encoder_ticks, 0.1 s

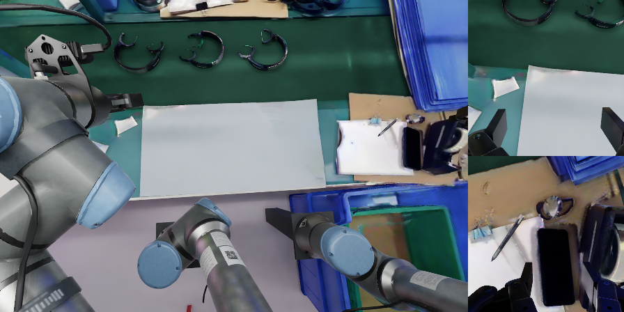R joints -129 -97 -104 -62 94 -21, 352 -690 192, 14 -3 -99, -32 -95 -2, 50. L joints -51 -55 -122 -68 76 29, 393 311 335, 46 5 -89, 10 -100 0, 88. Camera 170 65 789, 18 -4 -98, -6 -100 3
575,939,868,1345,3116,1807,50,1464,1418,657,1270,2909,2380,88

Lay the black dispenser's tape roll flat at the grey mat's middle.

512,858,1006,1223,3084,1775,50,1520,1434,738,1140,2864,2489,88
